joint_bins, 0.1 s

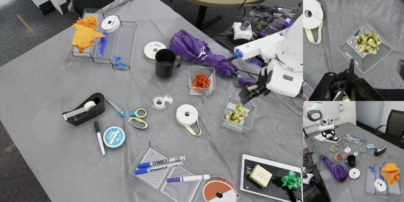R joints -24 -1 28 -147 -1 147 -66, 446 27 172, 0 -2 -100, -93 36 -1, 71. Camera 902 52 777, -31 -34 -89, -74 67 0

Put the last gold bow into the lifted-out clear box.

127 128 129 128 129 128 127 205
